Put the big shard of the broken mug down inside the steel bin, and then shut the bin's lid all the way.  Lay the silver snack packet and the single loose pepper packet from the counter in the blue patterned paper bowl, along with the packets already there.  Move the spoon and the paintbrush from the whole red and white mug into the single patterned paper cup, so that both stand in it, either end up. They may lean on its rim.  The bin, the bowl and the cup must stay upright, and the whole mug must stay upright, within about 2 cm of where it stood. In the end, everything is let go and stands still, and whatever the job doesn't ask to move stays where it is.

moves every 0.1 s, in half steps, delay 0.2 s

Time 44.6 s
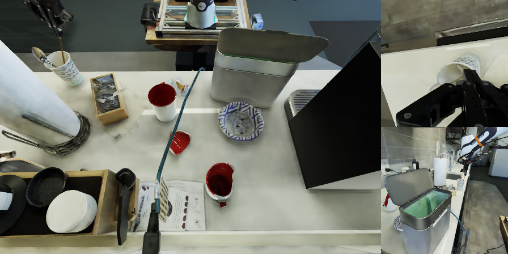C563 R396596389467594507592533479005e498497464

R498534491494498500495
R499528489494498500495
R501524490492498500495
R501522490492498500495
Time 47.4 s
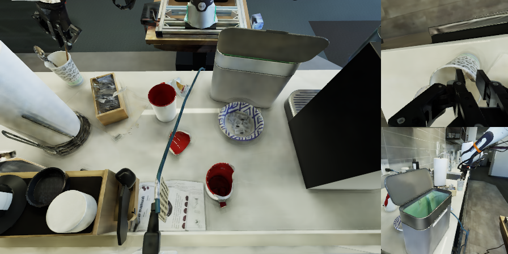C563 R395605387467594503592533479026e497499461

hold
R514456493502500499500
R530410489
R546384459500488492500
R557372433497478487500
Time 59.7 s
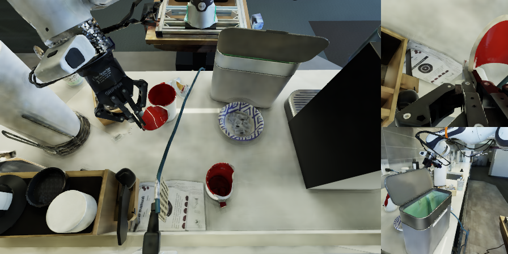C563 R474592307533588466582490556006e495517439

R532476612511524499493
R531476610511526499493
R523480591508522500493
R525472592508522500493
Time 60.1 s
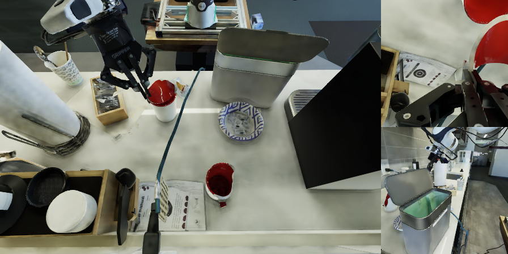C563 R479586321530590468588487545006e501503452

R529468593508524500493
R531464600510526501493
R525468583508520500493
R525466585508520502493
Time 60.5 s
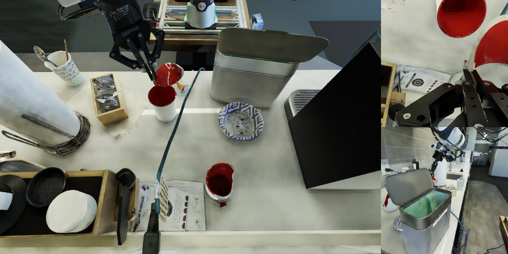C563 R483582332527591469592485535006e507496461

R524466589508522502493
R525466598510526503493
R519472584508520502493
R525470585507522504493
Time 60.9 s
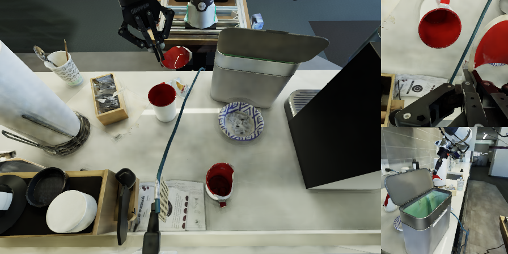C563 R487577342525592469595482526006e512491472

R532470587509526505493
R540470591511528505493
R533474577509522505493
R545478570509526505493
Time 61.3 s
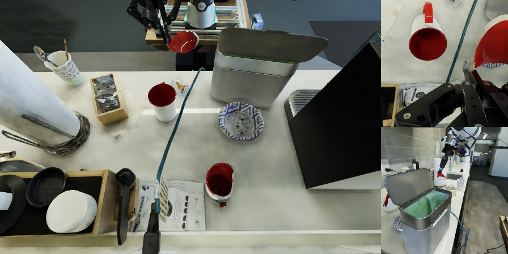C563 R492573352522593470597482514006e518488482

R558482563509530505493
R571484560509534506493
R583490547508536508493
R586494534506538510493
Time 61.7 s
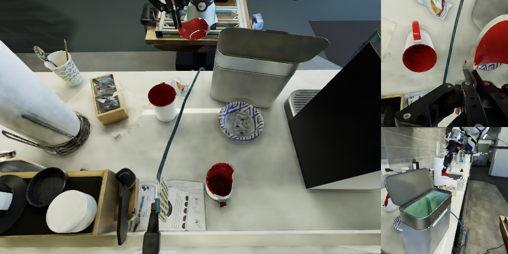C563 R501570360517594471598482500006e524487492

R587500521504538509493
R558502516502528507493
R555504504502526509493
R555508496502528509493
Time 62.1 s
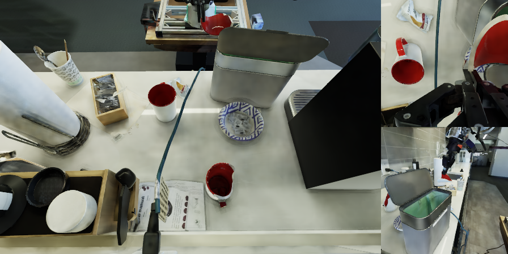C563 R516569364510595472597485483006e529487498

R568510487502532509493
R557508488500526508493
R558510485500524508493
R559516483498526508493
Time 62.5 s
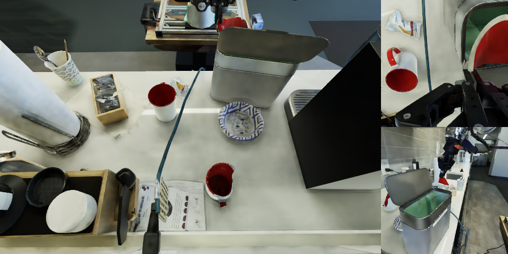C563 R527571363503596472595488470006e532487499

R566520478500530508493
R551518479500524506493
R539536479501516504493
R525554476501510502493
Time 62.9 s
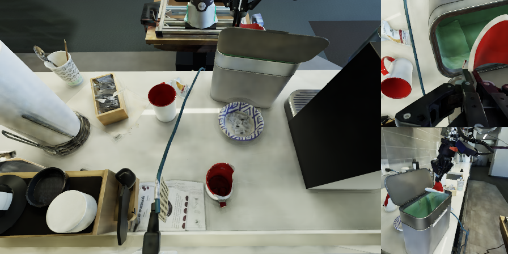C563 R538574362497596472591491459006e534487498

R524572473501506502493
R514564477
R513570481501500502493
R509574482501498502493
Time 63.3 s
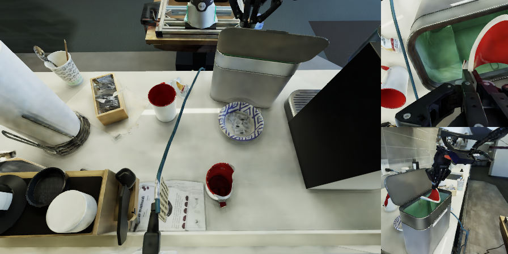C563 R543582360495596472589492456006e533487493

R511584482503496503493
R508570486
R506574485503492503493
R500580484503486503493
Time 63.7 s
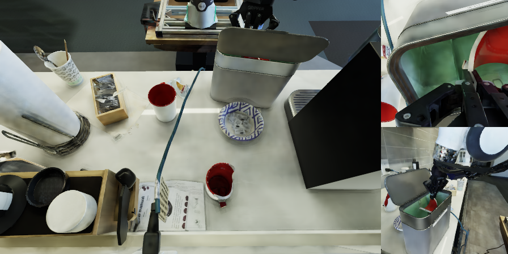C563 R546594360494596474590494458006e531488486

R498586483503482505493
R498574485503486503493
R500568485503486503493
R500558485501486502493
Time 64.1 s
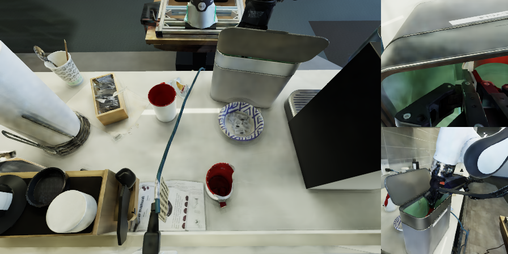C563 R546605359494597475594497465006e527489478

R498550485501488502493
R497544487501490502493
R495536488501492502493
R493528486499494502493
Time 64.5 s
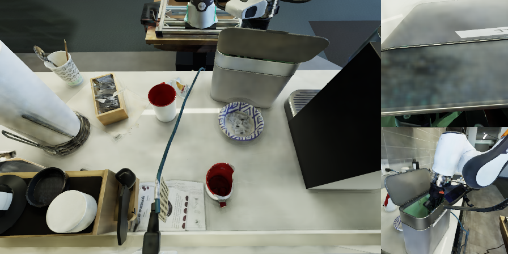C563 R547614359495597476596498472006e523490471

R492524485499494502493
R491522487
R491520487499496502493
R491520487499496502493
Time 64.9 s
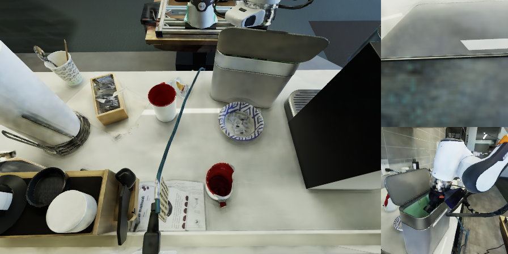C563 R547618358495597476597499476006e521491468

R493516488
R493512488
R495506488
R495504488
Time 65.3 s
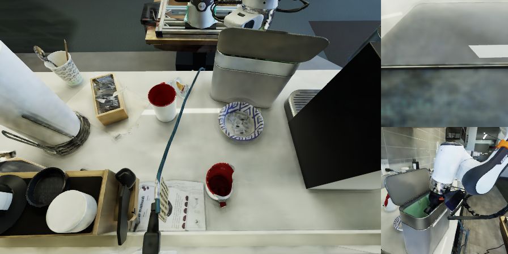C563 R546620358495597476598499478006e520492466

R495502488
R495502488
R495500488
R499500489
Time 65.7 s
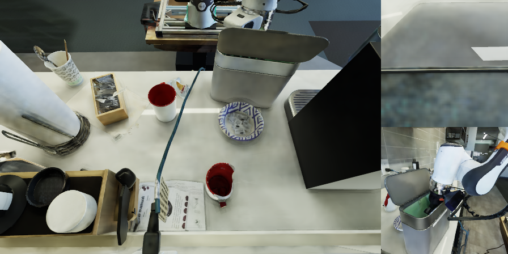C563 R546620358495597476597500478006e520492465

R500500494
hold
hold
hold
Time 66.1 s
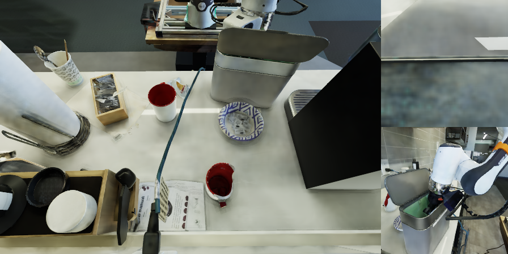C563 R546621357495597476597499478006e519493465

hold
hold
R499498502502500501523
R499498502502500501523
R499498502502500501523
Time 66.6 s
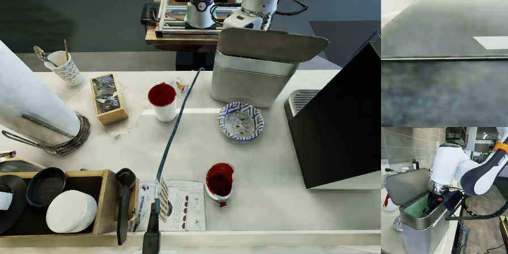C563 R546621357495597476597499478007e519493464

R499500504502500501514
R499500504
R499500504
R499500504
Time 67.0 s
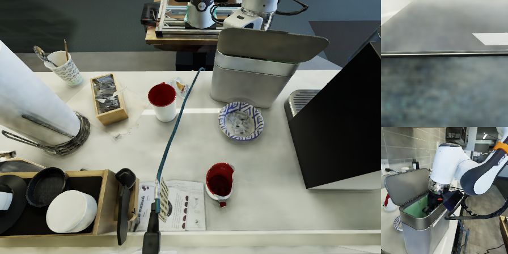C563 R546620356495597476597499478030e519493464

hold
hold
hold
hold
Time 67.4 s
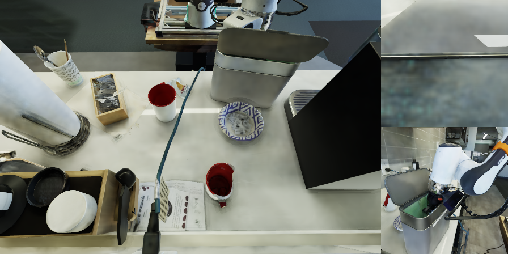C563 R546620357495597476597500477030e520493465

R502450507501486502500
R505402514500472506500
R501358519499462510500
R495332528498458516500
R478338536491454512500
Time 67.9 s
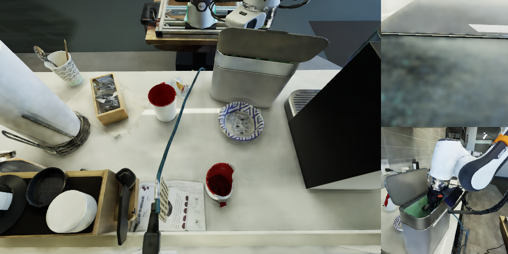C563 R548612357498597478599499488030e523491471

R464352540485452508500
R445380543477452500500
R429406547472456497500
R422424550467458493507
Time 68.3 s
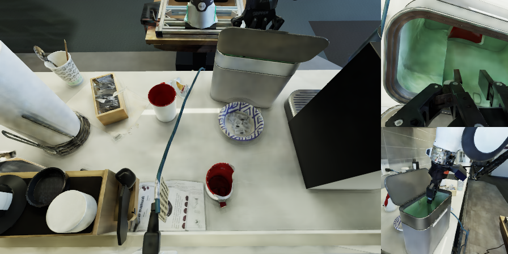C563 R547588360502596472599501512030e531487489

R423430548464460495507
R426438536460460493509
R429444524458460493500
R434458507459460491507
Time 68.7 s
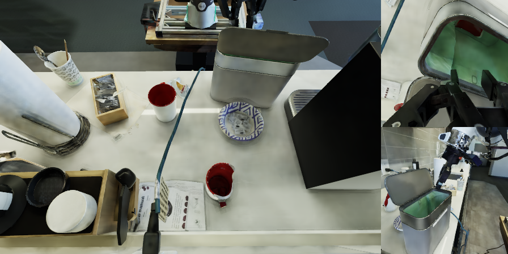C563 R538575365516591461594498535038e531487504

R436472491461462492500
R438486469463462492509
R440498455463462490505
R444506446465466493509
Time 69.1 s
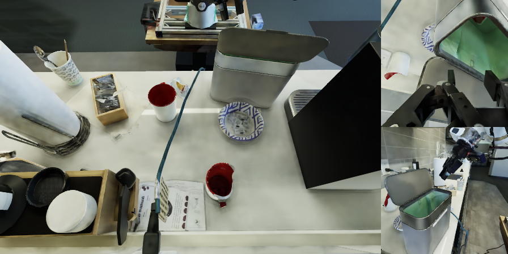C563 R531568365534580450583500555045e524488510

R447510442469472494505
R455510444474476495500
R466510458484484498500
R469508463487488501505
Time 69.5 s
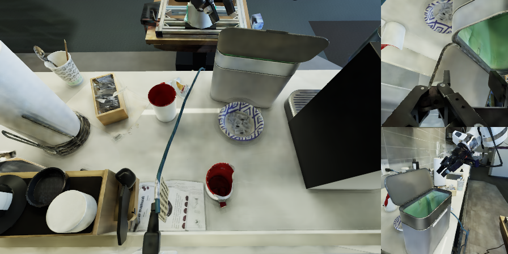C563 R525567360548567444573506568055e518487506

R471508467487490501505
R471510469488492499505
R468512473490492499500
R466514474490494499500
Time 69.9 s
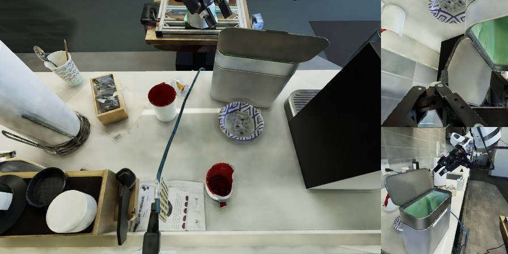C563 R524566356553562443568509573060e516487501

R466514474490494499500
R467514475492494500500
R470516480
R475518485
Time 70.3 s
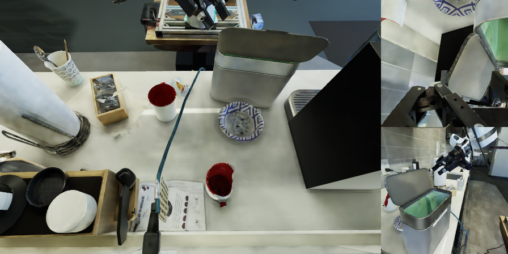C563 R522565354558557442564512576060e515487498

R478518488
R479518492
R479516492
R477516494
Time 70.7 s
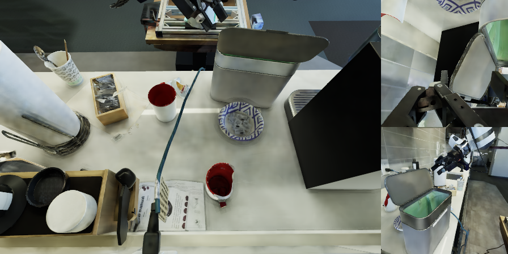C563 R521566353559557442563513577060e515487496

R481516495
R487512494
R493508496
R497502497
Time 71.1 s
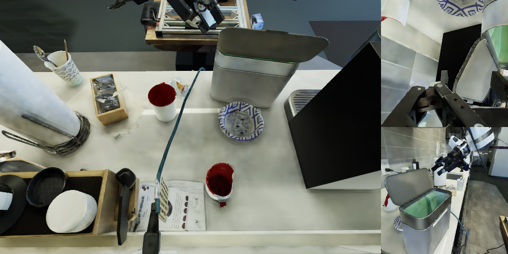C563 R519567352558557442563513576060e514487495

hold
hold
hold
hold
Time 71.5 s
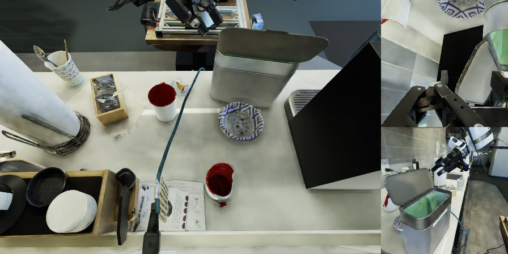C563 R519568352558558442563513576060e514487494

hold
R514514487
R530530473
R542542468
R548550467
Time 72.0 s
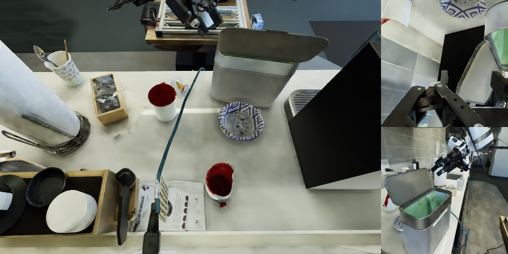C563 R520568351557557441564514576060e515487493

R543534495
R537516522
R531502548
R527494569
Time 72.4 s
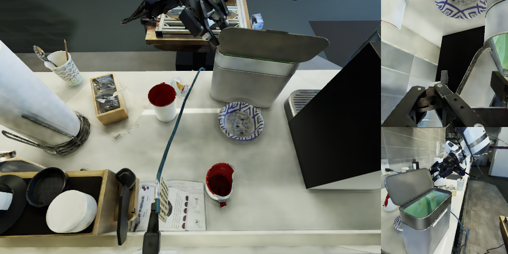C563 R527574348557558442563513576060e515487490

R523494583
R523498591
R507510581
R490520568
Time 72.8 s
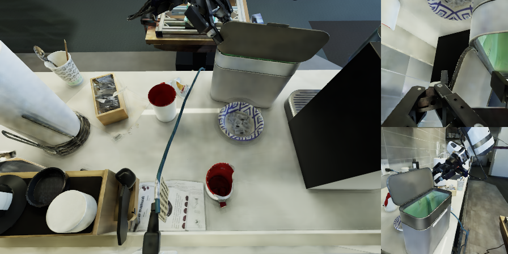C563 R529574355557558442564514576060e515487495

R471528548
R458532534
R450528530
R452522531
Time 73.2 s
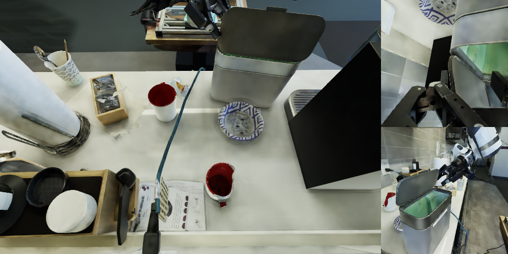C563 R526578361556558441564514575060e514487500

R451512536
R447504542
R430464543
R417428548
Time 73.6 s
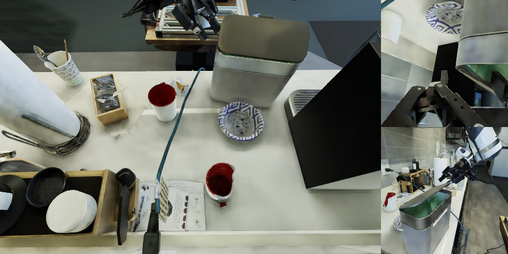C563 R518581364555558440565514574060e513487502

R440428540
R467444530
R496474524
R509494519505496497500
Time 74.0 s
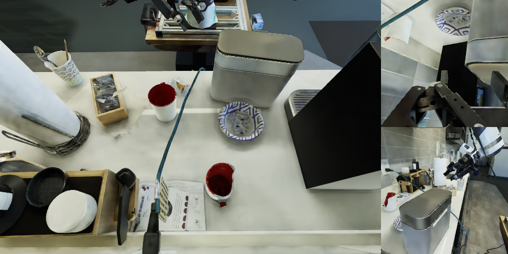C563 R507572367555557439565516574060e513487505

R509502519507496498500
R509502519507496498500
R506502516
R503500511
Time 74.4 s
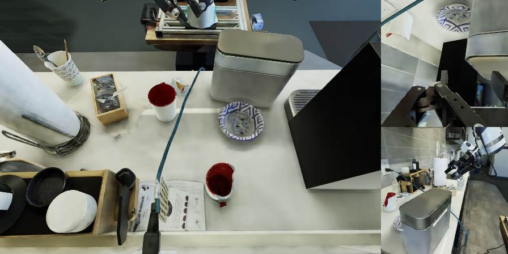C563 R507572368556557441564515575060e513487507

R502498509
R501498504
R501498504
hold
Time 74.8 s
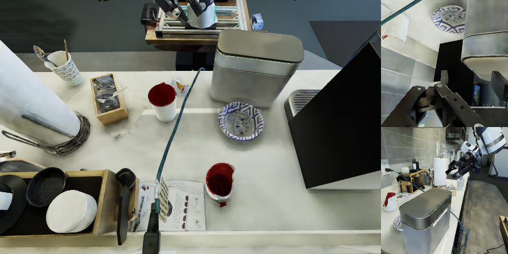C563 R508572369557558442564513576060e513488508

hold
hold
hold
hold
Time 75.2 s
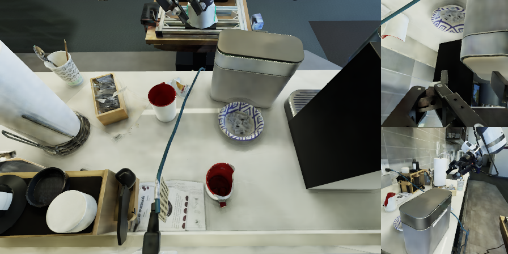C563 R508571370557558442564513576060e513488508

hold
R479512480510510503500
R457522459520518501500
R452524454520520503500
R440532436524524504500
R433540426528528505500
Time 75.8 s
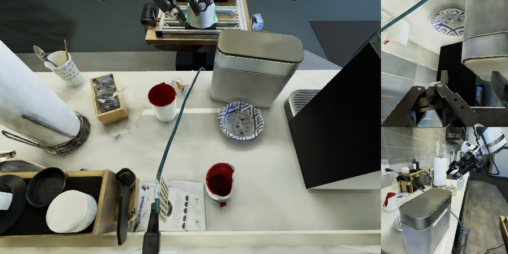C563 R505572369555561442568508573060e514487506

R440538432523524506500
R433540424525528507500
R428542421525530507500
R436536429521526506500
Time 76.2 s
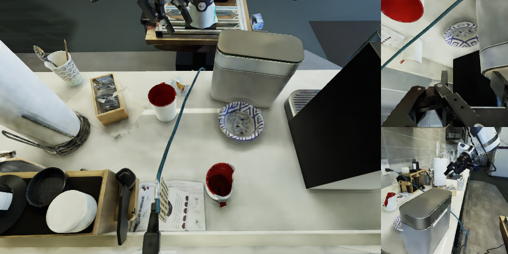C563 R498577362547568444576501565060e514487498

R435540427521528506500
R430542423523532506500
R438538430521528506500
R435542425521530506495
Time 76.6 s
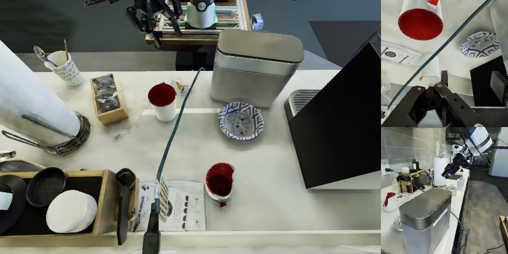C563 R489581355539575446585494553060e514487488

R432546422521532506495
R438542430519528507500
R437546425521528506500
R434550422521532506500
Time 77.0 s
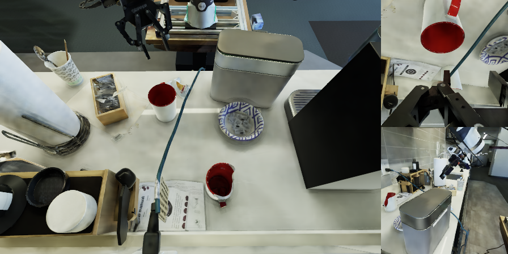C563 R481586348530581450591490539054e513489478

R441544428519528505500
R439552426519528505500
R436556423521530506500
R442550431519526507500
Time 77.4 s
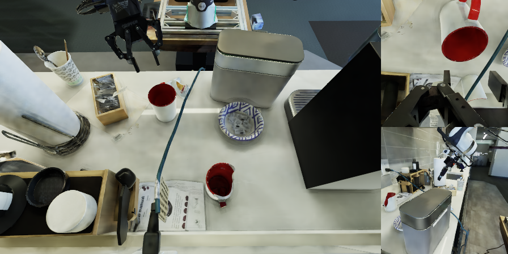C563 R474591342523587456596487525054e512492467

R439556428521528506500
R437558427523530506500
R447552434519524505500
R446556432521526506500
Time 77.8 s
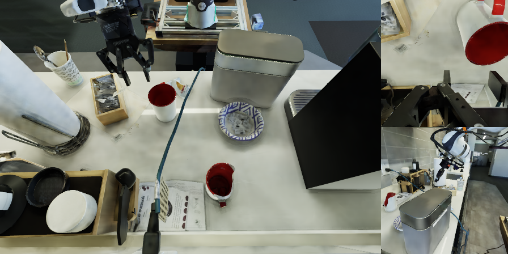C563 R466598335515591462599487508054e511498456

R444560429523528506500
R452552433521524506500
R450556431521526508495
R449562428523528508495
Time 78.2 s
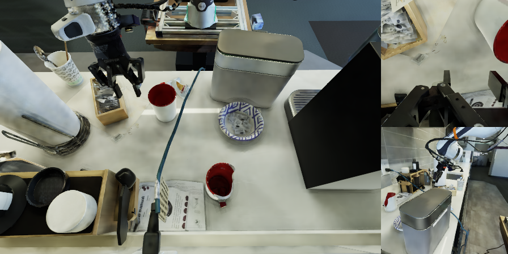C563 R458605329510595470599488492054e510505446

R456554434519524507500
R454562434521524508500
R455562438521524508500
R456562441521522508500
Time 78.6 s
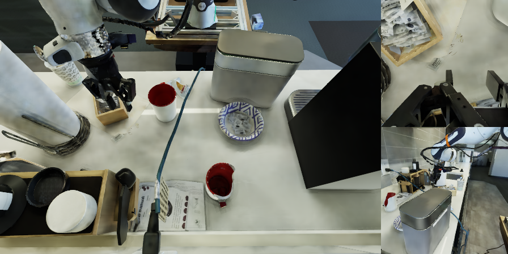C563 R452613323505598479597490477049e508515436

R468548450514514508500
R475542454512510507500
R480538459511510507500
R483534462511508505500
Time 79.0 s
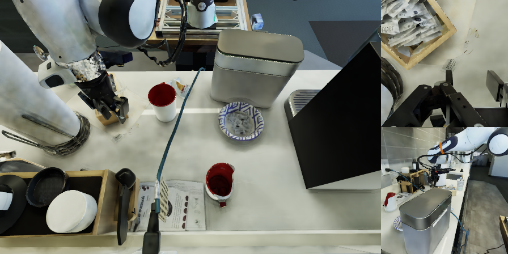C563 R446620319502599487594494466049e505526428

R487532465509508505500
R488530466509506506500
R492528469507504506500
R496526470507502506500
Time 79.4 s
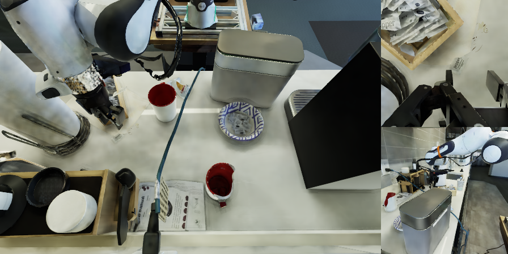C563 R442623317500600491591496459049e502533425

R498526470507502506500
R497524472507502504500
R501520473505500505500
R504516476503498505500
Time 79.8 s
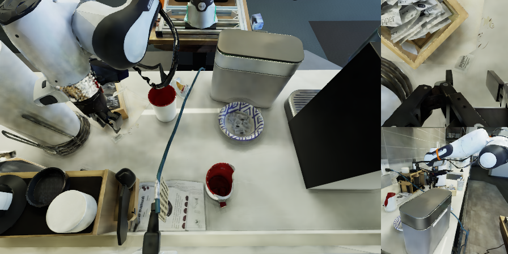C563 R441625316500600494590498456049e500538423

R508514477503496505500
R512512480503496505500
R513510483503496503500
R512510485501496502500
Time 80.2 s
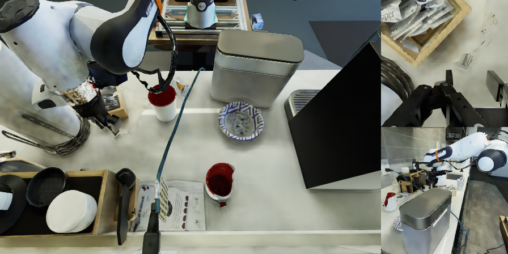C563 R440626315499600495589498455049e499542422

R510510484
R507508489
R506504493
R505500497
